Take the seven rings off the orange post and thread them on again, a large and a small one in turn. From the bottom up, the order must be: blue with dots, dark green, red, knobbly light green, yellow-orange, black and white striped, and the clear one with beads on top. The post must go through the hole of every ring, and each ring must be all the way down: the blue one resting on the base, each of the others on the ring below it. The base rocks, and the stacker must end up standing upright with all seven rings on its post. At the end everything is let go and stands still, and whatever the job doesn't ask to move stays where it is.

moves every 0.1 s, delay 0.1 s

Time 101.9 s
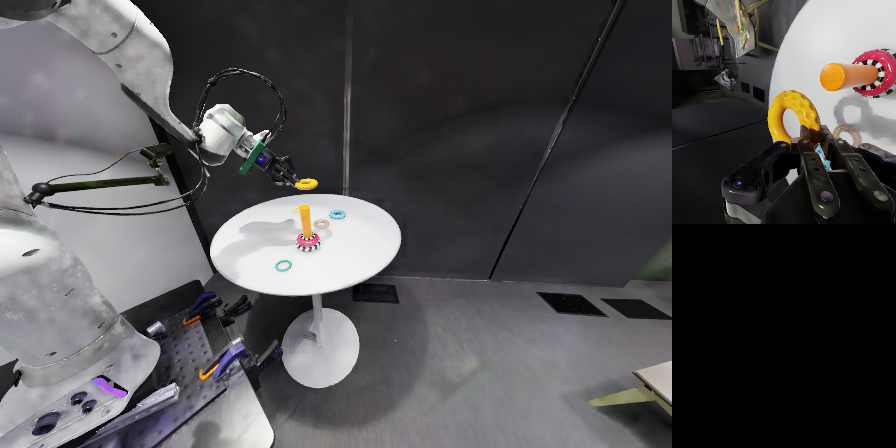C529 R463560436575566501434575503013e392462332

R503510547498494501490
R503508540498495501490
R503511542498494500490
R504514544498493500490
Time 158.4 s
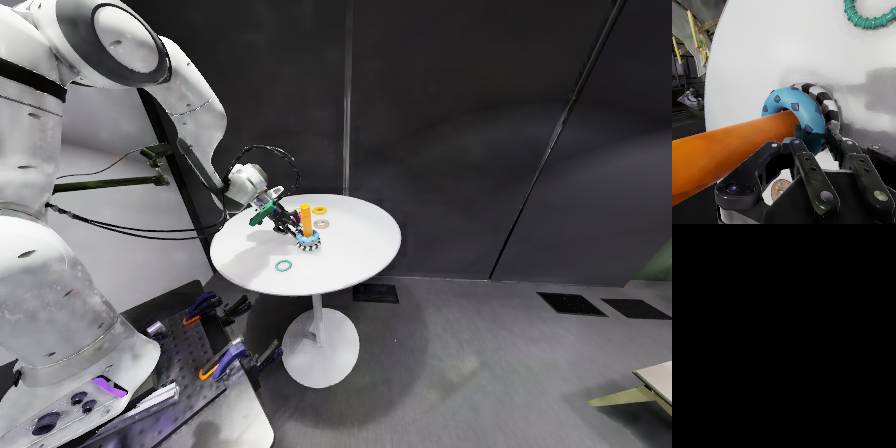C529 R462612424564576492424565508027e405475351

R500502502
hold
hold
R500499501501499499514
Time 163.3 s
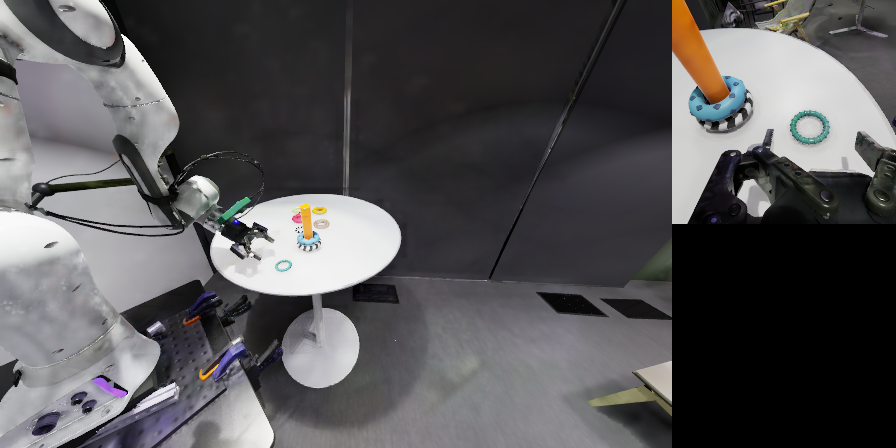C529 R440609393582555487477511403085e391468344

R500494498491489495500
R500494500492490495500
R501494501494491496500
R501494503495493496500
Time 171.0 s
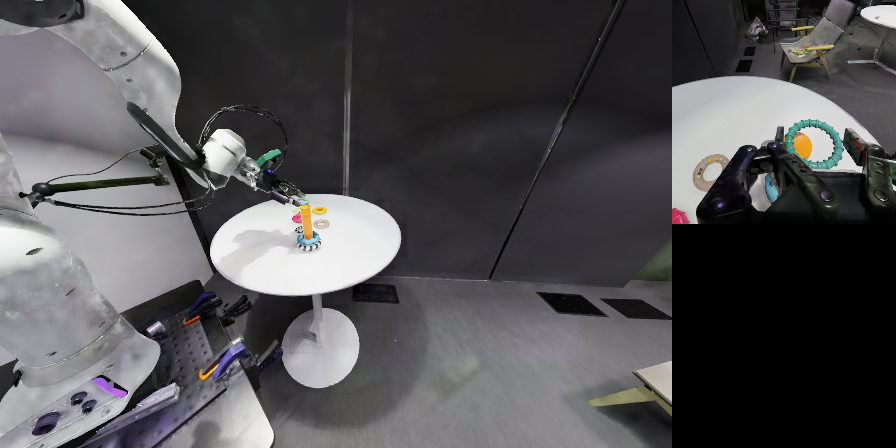C529 R471570419586550492490502401064e393462333

R509498508
R509498508
R509498508
R509497507
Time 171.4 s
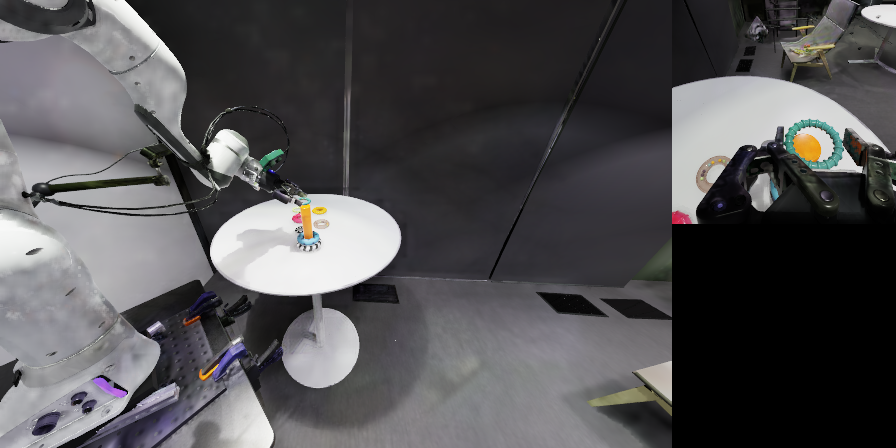C529 R472571421586551492490502401064e394463335

R508497505
R507496503
R506496501
R505495501
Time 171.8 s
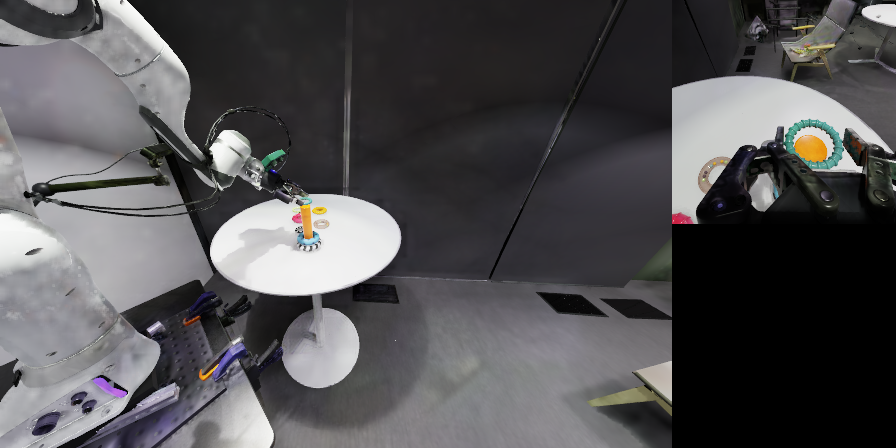C529 R473571423586551492489502401064e395464337

R505495501
R504496501
R503497500
hold
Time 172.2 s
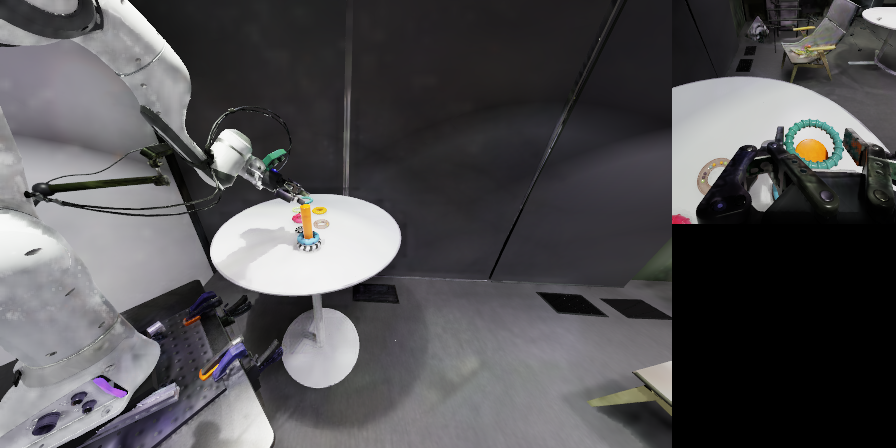C529 R474571423586550492490500400064e395464337

hold
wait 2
R498505499
R497510499
R496515499
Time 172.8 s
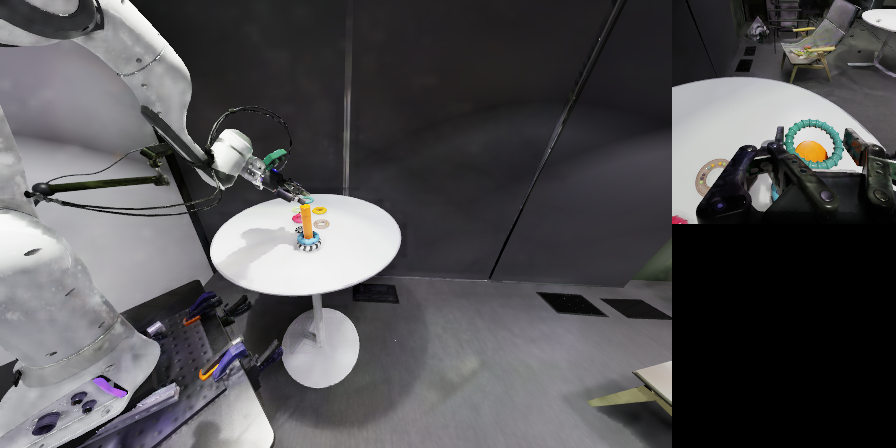C529 R474571423586550492491499400064e395464337

R496518500
R496519500
R496519501
R497524502
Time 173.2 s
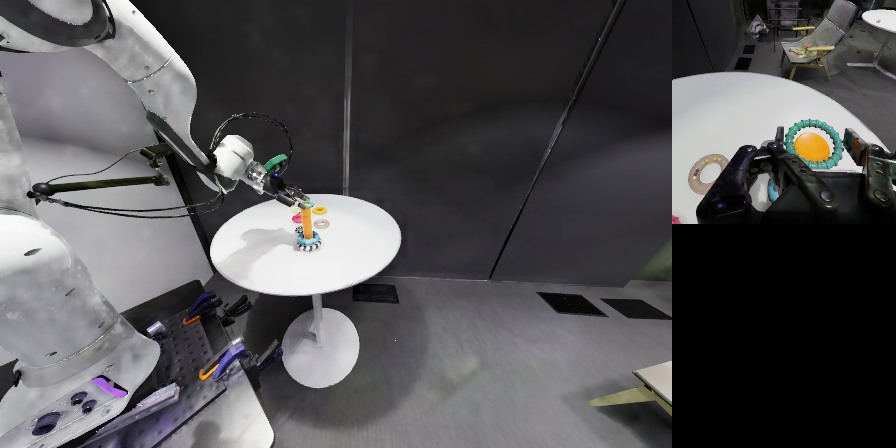C529 R474576422586550491491498400064e397466339

R497528503
R497537504
R497545504
R497541505
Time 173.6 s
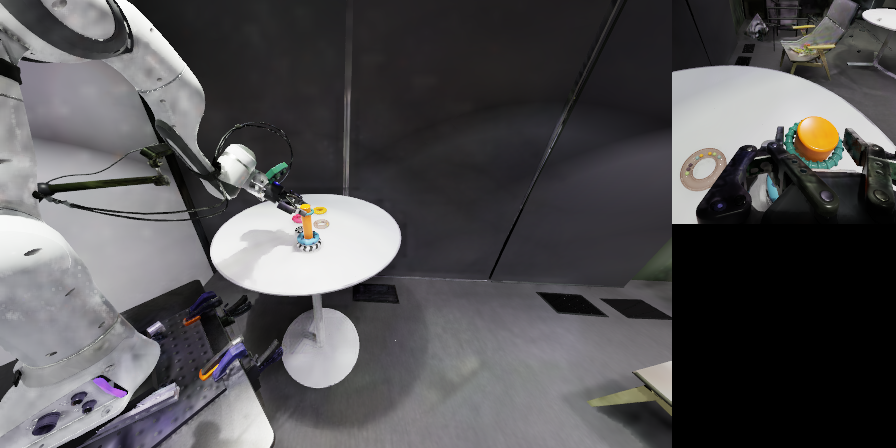C529 R474584422586550491491498400064e399469344

R498541505503501500490
R498537506503501500490
R498533506503501500490
R498528505
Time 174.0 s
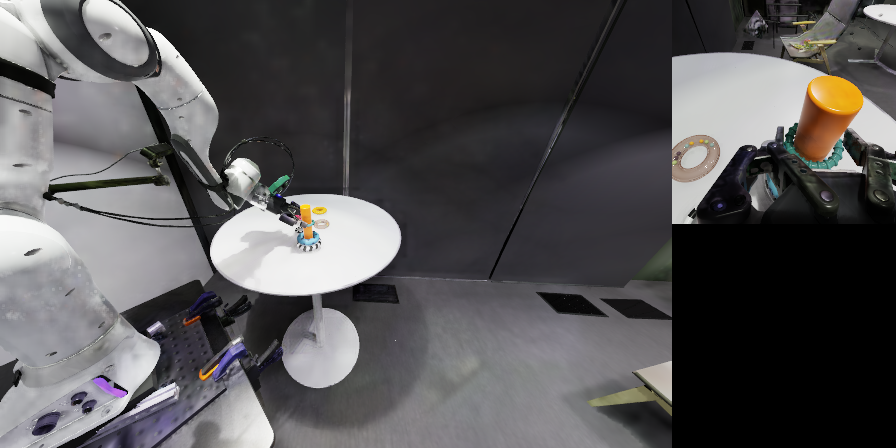C529 R474596422586550491491497400064e402474350

R498523505
R499518504
R499515503
R499512503
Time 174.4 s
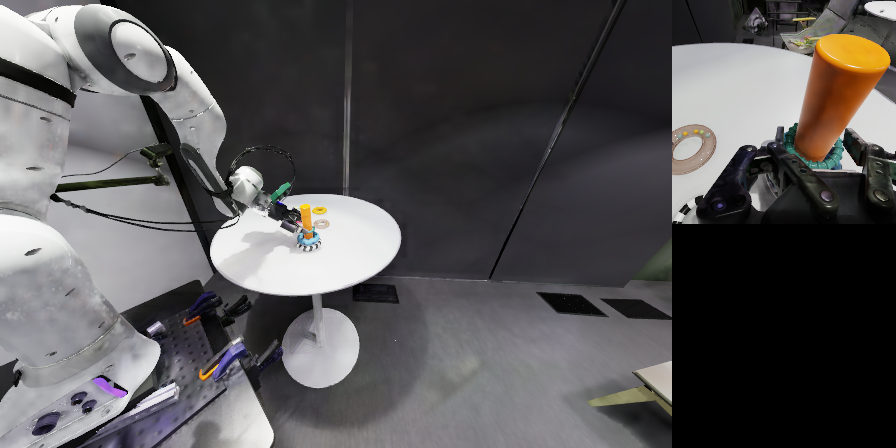C529 R474603423586550490490497400064e404478354

R498511503
R498508503
R498508503
R498508502
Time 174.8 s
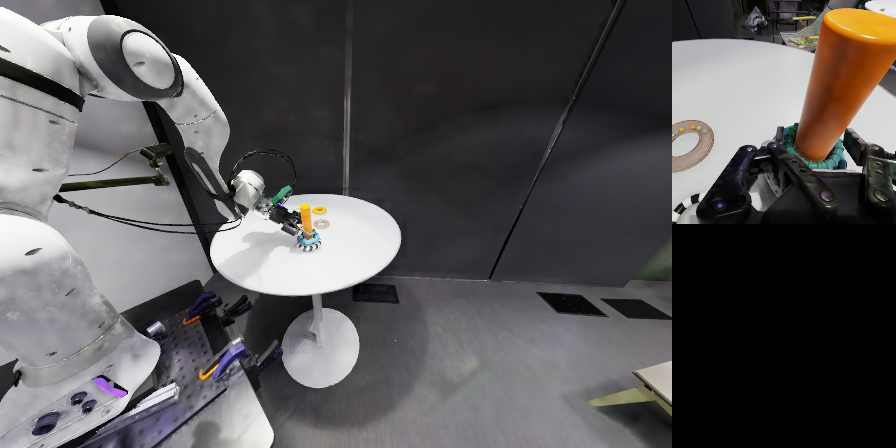C529 R474606423586551490490498401064e405480356

R498507502
R498505502
R498503502
R498501502
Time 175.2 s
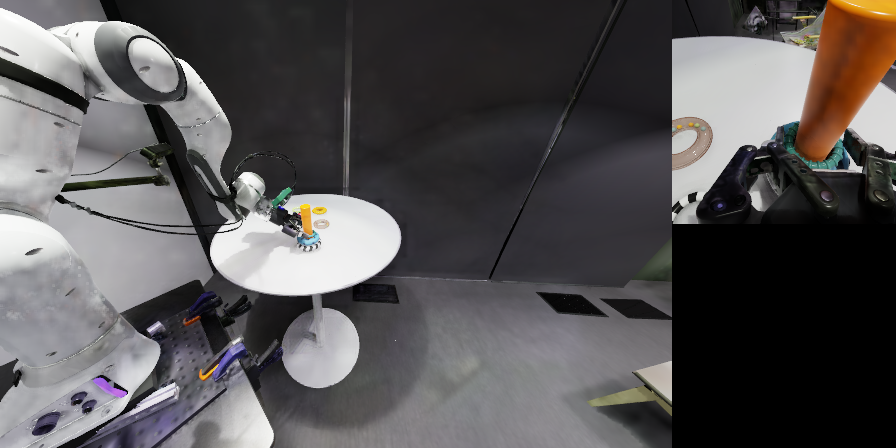C529 R474608423586551490490498401064e405481357

R497500502
R497500501502500499520
R498500501501500500520
R499501500501500500520
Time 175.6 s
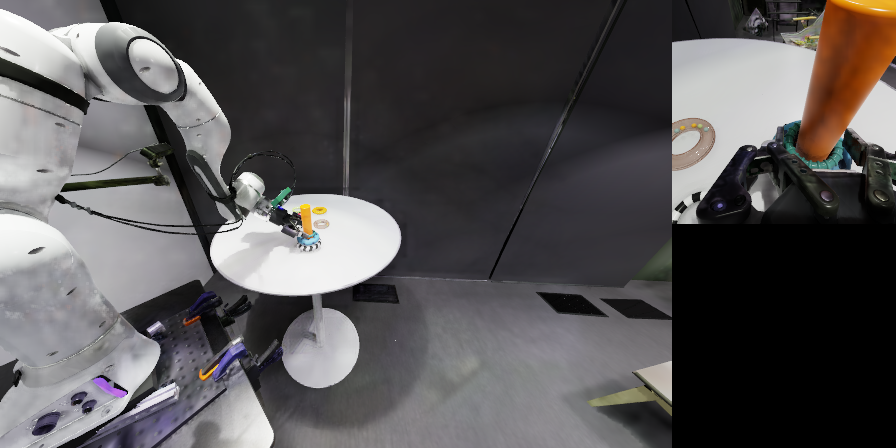C529 R474608424586550491490499401068e405481357

R500501499500500500513
hold
hold
hold
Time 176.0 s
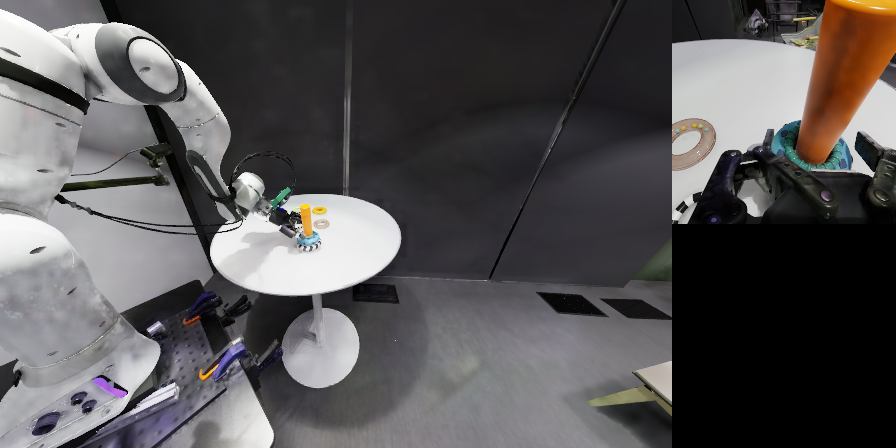C529 R474608424586550491490500401084e404481358

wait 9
R492495500
R484491501
R472483502
R462476501
R460471497
R457468497501504500460
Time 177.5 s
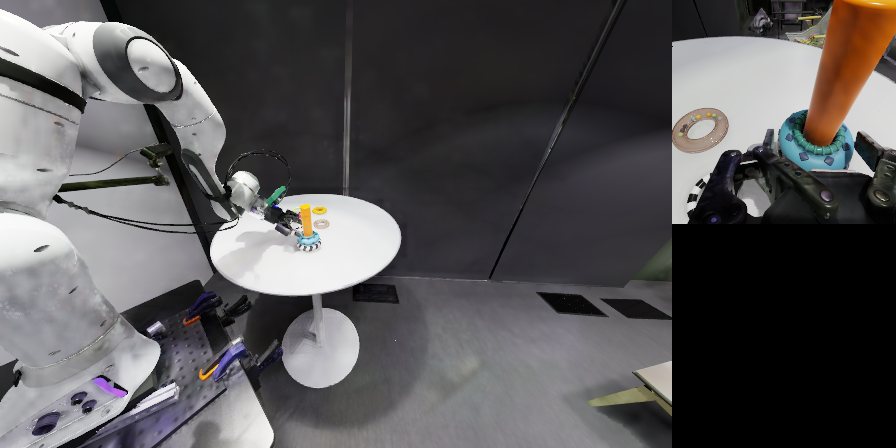C529 R467607427586550494492501400084e402480357

R458467499502505501460
R465471498502505501460
R473479503507509502464
R481486507511513503473
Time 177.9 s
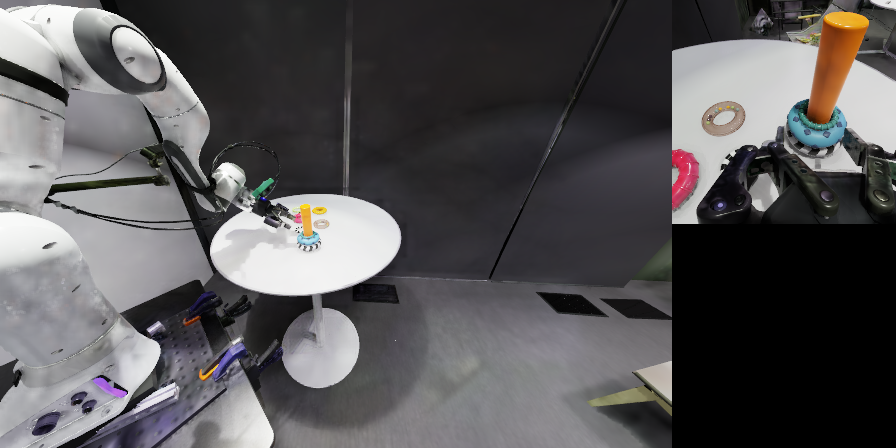C529 R455600431586551494491505401059e397477355

R486492514516517504481
R488496522518518505490
R489499528520519505500
R488504532520519506500
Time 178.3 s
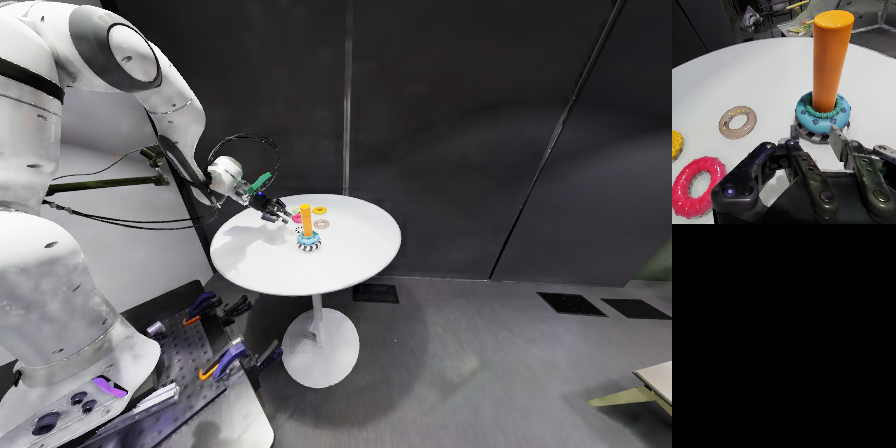C529 R451597435583555493478520404036e396476355

R487509534520519506500
R487511535520519507500
R486512536520519507500
R487512537521519507500
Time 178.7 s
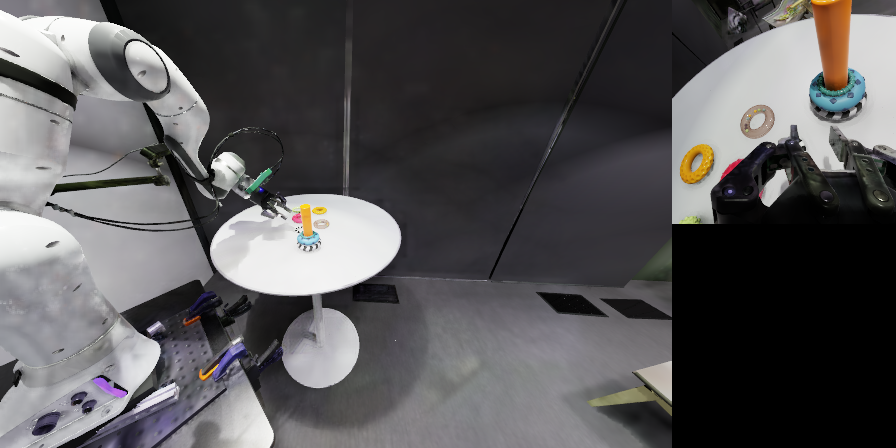C529 R448598445579561492462538416036e396480359

R487512537521519508500
R486512537521519508500
R486512537521519508500
R486512537520519507500
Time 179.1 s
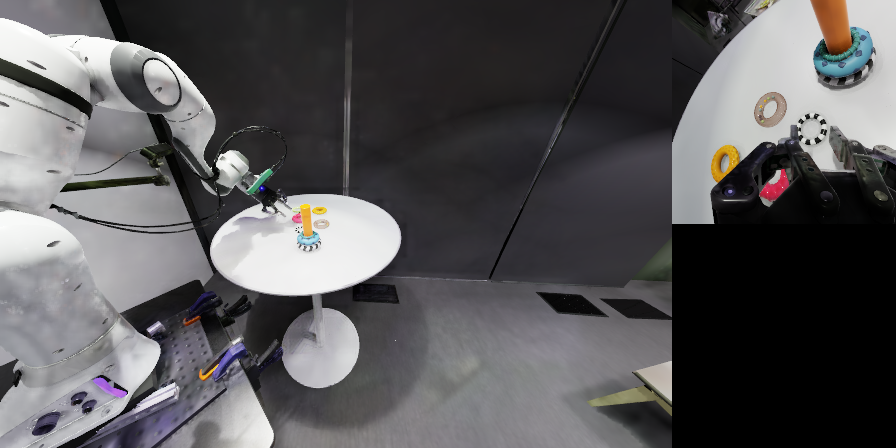C529 R445600455574567494447553433036e397484363

R486513538520518507500
R486513538520518508500
R486514538521518508500
R487513536520518508500
